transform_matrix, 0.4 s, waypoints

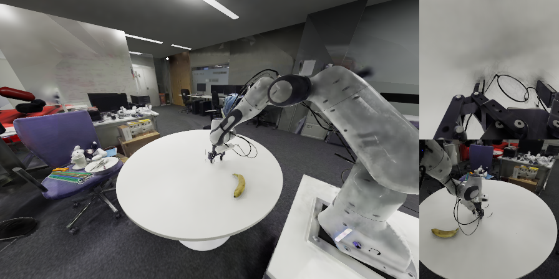R 668 -48 4, -1 0 -100, 28 96 0, 82. Camera 168 542 571, 63 -64 -44, -72 -70 0
matrix: -0.959 0.283 -0.007 0.668 0.283 0.959 0.000 -0.048 0.007 -0.002 -1.000 0.004; gripper: 0.082

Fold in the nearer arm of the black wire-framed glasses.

matrix: -0.966 0.260 -0.007 0.672 0.260 0.966 0.000 -0.046 0.007 -0.001 -1.000 0.005
